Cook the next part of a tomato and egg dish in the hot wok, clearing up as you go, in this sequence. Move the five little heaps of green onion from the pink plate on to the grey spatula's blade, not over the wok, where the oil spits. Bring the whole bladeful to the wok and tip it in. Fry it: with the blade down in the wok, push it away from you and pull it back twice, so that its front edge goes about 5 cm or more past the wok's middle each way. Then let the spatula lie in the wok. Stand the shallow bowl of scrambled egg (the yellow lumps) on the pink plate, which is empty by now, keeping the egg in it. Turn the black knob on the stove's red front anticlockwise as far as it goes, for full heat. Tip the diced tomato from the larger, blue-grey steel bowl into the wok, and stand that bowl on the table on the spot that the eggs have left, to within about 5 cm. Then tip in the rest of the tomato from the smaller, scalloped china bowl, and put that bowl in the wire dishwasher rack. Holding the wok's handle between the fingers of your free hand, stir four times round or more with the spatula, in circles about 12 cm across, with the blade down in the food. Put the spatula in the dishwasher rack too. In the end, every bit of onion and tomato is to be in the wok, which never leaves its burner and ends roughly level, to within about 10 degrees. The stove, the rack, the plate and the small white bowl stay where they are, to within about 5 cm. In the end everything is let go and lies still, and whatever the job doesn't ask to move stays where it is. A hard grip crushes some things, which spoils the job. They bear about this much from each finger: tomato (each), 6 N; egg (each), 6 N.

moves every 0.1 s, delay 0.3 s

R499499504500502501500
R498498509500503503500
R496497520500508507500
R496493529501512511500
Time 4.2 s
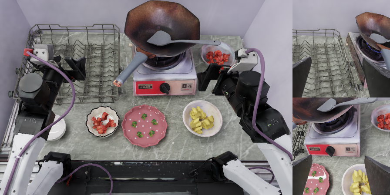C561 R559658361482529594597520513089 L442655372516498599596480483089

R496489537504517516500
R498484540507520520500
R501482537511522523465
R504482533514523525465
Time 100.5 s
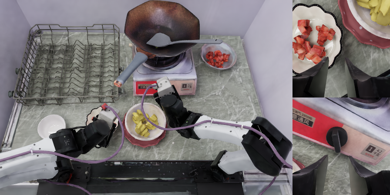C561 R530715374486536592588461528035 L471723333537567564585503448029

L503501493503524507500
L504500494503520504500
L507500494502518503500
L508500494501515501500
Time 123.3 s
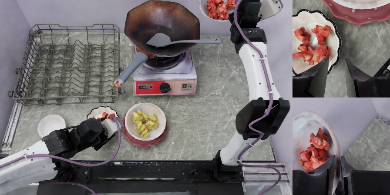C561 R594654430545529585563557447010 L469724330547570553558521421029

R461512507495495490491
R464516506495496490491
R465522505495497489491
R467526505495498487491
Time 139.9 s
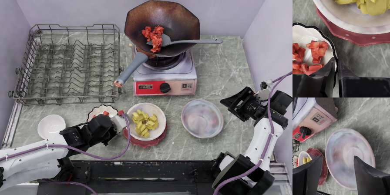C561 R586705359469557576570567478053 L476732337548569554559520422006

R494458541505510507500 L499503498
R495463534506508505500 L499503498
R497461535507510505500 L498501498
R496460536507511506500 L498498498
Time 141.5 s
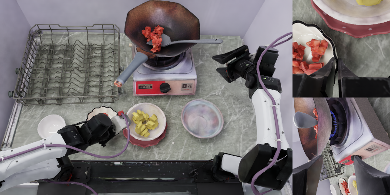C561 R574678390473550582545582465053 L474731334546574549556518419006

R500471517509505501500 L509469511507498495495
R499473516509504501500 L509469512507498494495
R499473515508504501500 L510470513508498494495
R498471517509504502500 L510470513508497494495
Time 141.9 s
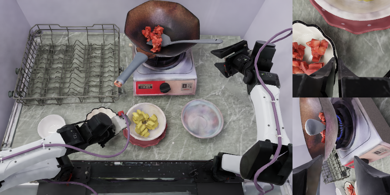C561 R572675393474549583542583464053 L473730333545576547555518419006

R497471517509504502500 L510470513508497494495
R498473514509503501500 L510470513508497494495
R500475512508503500500 L510471514508497493495
R501475511509502500500 L508476513507497494495
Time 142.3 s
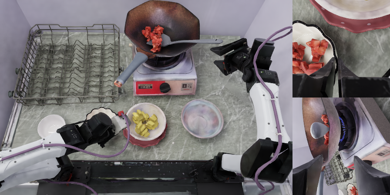C561 R571674395475548584540584464053 L473730333544576547555518419006

R501475510509502500500 L505486509505498496495
R500477510508502500500 L502495506503498499495
R500477510508502500500 L501499503
R500479509508502500500 L502499502
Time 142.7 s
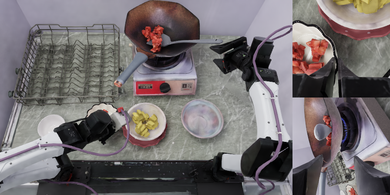C561 R571673396475548584539585464053 L475724335547572551557519420006

R500486506506501500500 L503499501
R501494503 L503500500
R500498500 L502500500
hold
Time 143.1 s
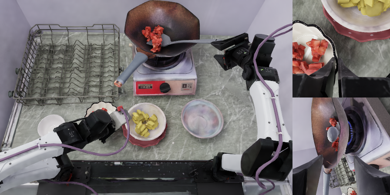C561 R571669398476543587538587468053 L475723336546571553559521422006

hold
hold
hold
hold
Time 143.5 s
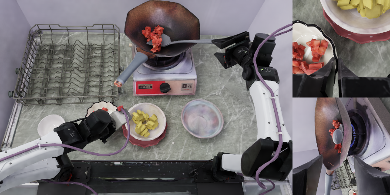C561 R571667399477541588538587469053 L475723337547570554559521422006

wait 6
L500497497499501499495
L500493495
L499482489498503497495
L499472482498504495495
L500459473496506493495
L500453465494507492495
R500502499 L503452460492509493495
R500502500 L505454458491509493495
R500502500 L511459459490509494495
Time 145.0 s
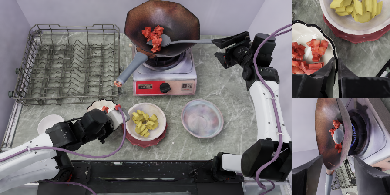C561 R571667399477541588538587470053 L477712333553566553557518420006

R500502500 L517461461490509494495
L526463469491508495495
L534464476492507494495
L542468488493506494495
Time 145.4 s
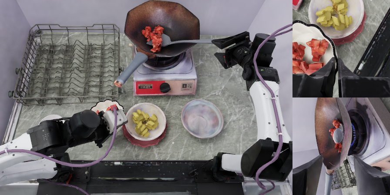C561 R571667399477541588538587470053 L482693322567560543549509413006

L546469495494505493495
L547470503496505492495
L547468507497506489495
L543469509498506489495
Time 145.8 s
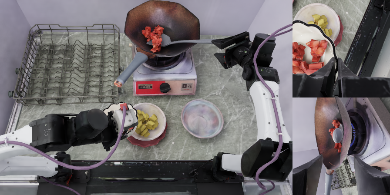C561 R571667398477541588538587469053 L493682315573560533541501409006

L539471515499505489495
L538471519500506490495
L536472521501506490495
L534471526502506490495
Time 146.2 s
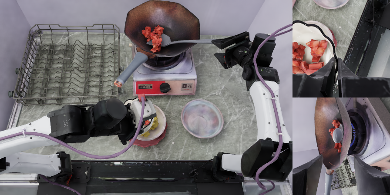C561 R571667398477541588538587469053 L506675318576558529539496408006

L532470528503506490495
L529469528503506490495
L527468531504506490495
L524468532504506490495
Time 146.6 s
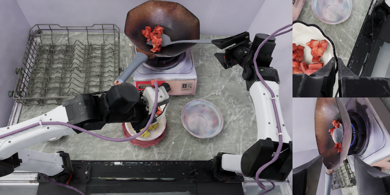C561 R571667398477541588538587469053 L515671326579555529538493408006

L521469532504506490495
L518469534505506490495
L516468535505506490495
L515468534505506490495
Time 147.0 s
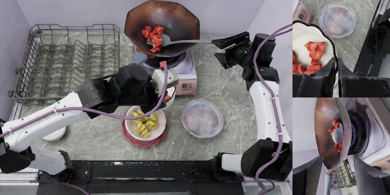C561 R571667398477541588538587469053 L522665337581551530539492408006

L513467536505506490495
L510468536505506490495
L508469535505506490495
L506470535505506491495
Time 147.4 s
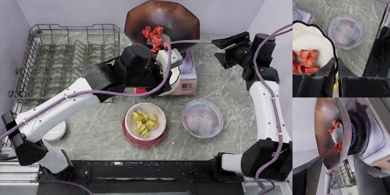C561 R571667398477541588538587469053 L526660350582547532540492409006

L505471535504506491495
L504472533504506491495
L502476533503506492495
L500479533503507492495
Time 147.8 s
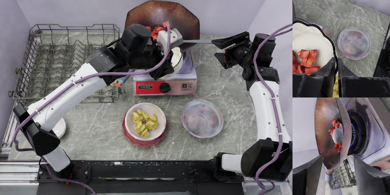C561 R571667398477541588538587469053 L528654364584542534541492409006

L500480532502507492495
L501484534502507492495
L501487534501507492495
L502488530501508492495
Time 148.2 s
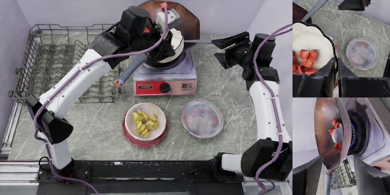C561 R571667399477541588538587469053 L529650379586537536542490410006

L504496528499509492495
L507502526498509492495
L508503519497509492495
L511508516495509491495
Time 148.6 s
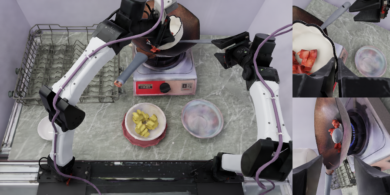C561 R571668399477541588538587469053 L529650393587533537543488410006

L514509515494509489495
L512499509497509488495
L511492509497508485495
L508486508496507482495
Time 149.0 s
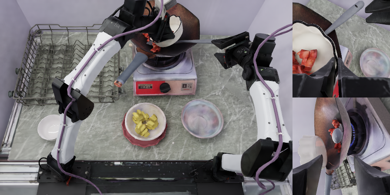C561 R571668399477541588538587469053 L531659403588534534541482411006

L504477509494505478495
L499477511492503477495
L494476512489502476495
L490472512488501476495
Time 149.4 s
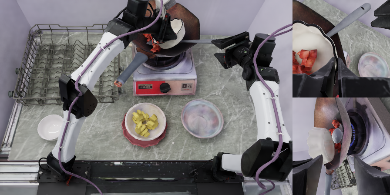C561 R571668399477541588538587469053 L534663408591528531539472412006

L488467511488501475495
L487465510489501474495
L486469510488502475495
L484472510487503475495
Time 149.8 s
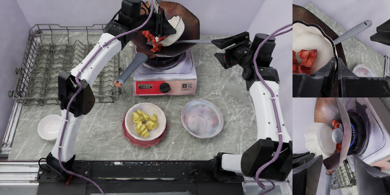C561 R571668399477541588538587469053 L532662415593516534538454419006

L482474511487503476495
L481477512487503476495
L480482513486503477495
L479485513485503477495
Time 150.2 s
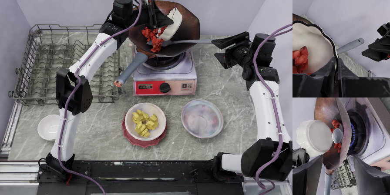C561 R571668399477541588538587469053 L528656422592501538530437428006

L478488513484504478495
L477489513484504478495
L476490514484504478495
L475490515484504477495
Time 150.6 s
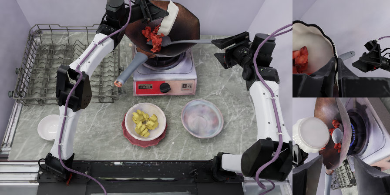C561 R571668399477541588538587469053 L523653428590488541518423438006

L474489515484504477495
L473486515485504477495
L478482510489503482495
L479480509491502483495
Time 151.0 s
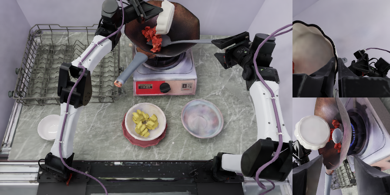C561 R571668399477541588538587469053 L518656435587478543502412452006

L480479507492502484495
L481480507492502484495
L483485508493501487495
L483489509492500489495
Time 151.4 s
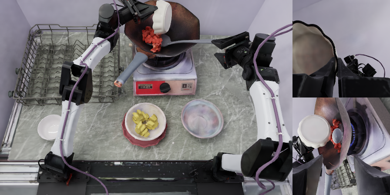C561 R571668399477541588538587469053 L514657440585471545488408463006

L483490509492500490495
L483490509493500490495
L483489509493500490495
L484490509494499490495
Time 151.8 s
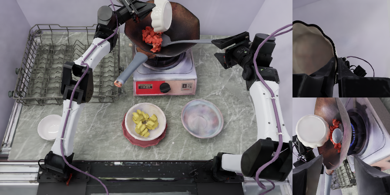C561 R571668399477541588538587469053 L511656441583466544479407468006

L484490509494499491495
L486489507495499492495
L487488506496499493495
L488487505497498494495
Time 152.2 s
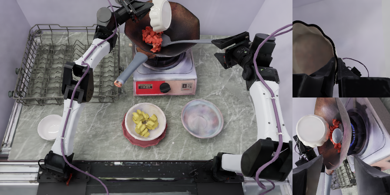C561 R571668399477541588538587469053 L510657443582464545474407472006

L488487504497498495495
L489488504497498496495
L489488504497498496495
L490489503498498496495
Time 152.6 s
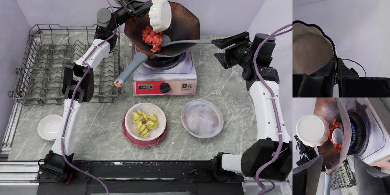C561 R571668399477541588538587469053 L509657444581463545472408474006

L492490502499499497495
L495491500
L499493497
L502493496
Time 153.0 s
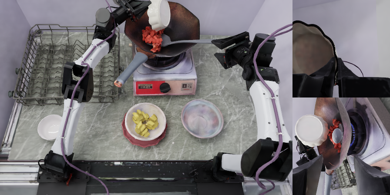C561 R571668399477541588538587469053 L507656445579462548470408476006

L503494496
L502494496
L502494496
L502496496
